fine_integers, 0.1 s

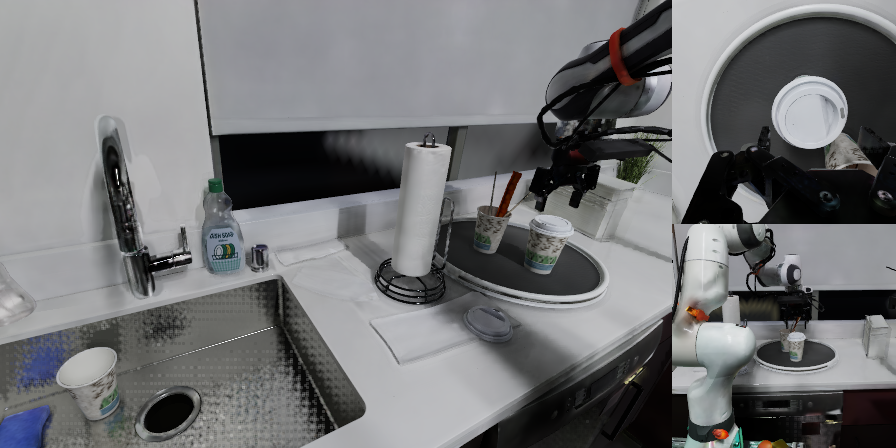R 612 -212 180, 2 -7 -100, 18 98 -7, 88. Camera 131 538 441, 85 -34 -41, -36 -93 4
61219,-21244,18008,2806,31026,-1117,8820

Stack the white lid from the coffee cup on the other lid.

61010,-20965,18000,2754,31146,-906,8816
